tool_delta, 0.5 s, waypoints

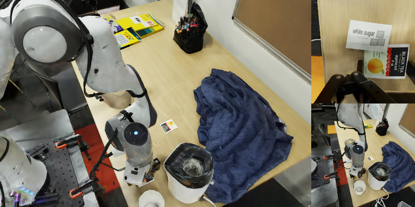R -47 898 337, 2 100 0, 87 -1 49, 70. Camera 904, 0 78 63, 100 0 0

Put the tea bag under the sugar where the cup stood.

R500500494502501501506
